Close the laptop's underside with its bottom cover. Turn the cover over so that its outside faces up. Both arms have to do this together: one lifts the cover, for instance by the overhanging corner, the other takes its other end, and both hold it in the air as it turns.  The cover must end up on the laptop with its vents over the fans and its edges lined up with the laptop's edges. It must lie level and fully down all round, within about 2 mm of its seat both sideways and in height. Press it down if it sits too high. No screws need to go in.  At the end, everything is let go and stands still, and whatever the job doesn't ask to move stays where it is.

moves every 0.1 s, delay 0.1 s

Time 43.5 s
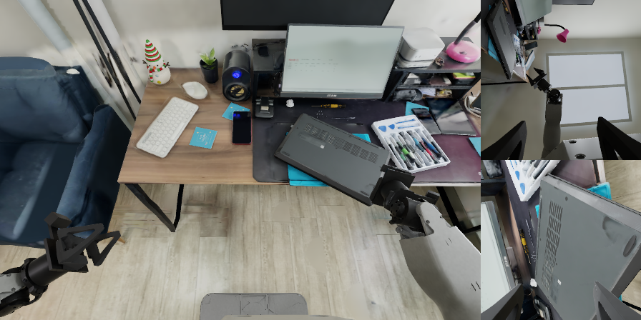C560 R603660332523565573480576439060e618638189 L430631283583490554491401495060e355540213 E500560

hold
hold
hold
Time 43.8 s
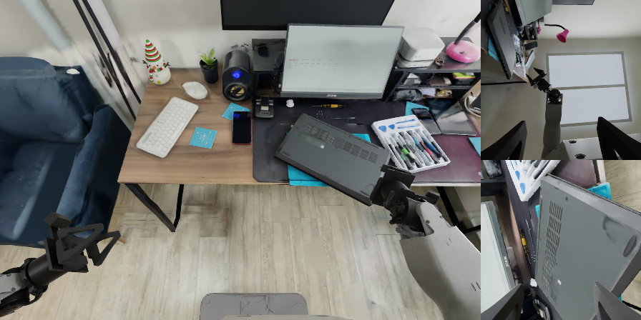C560 R603660332523565573480576439060e618638189 L430631283583490554491401495060e355540213 E500560

done
